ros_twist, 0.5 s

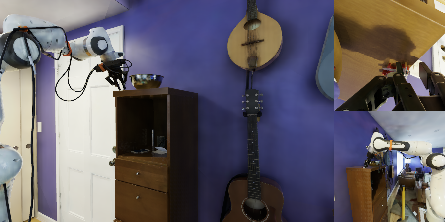R 631 118 625, 54 4 -84, -42 88 -23, 28. Camera -151 -720 494, 84 55 -1, 55 -84 0

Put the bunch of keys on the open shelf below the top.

twist: {linear: {x: 0.003, y: -0.001, z: -0.005}, angular: {x: 0.00, y: 0.00, z: 0.00}}
gripper: {position: 0.000}
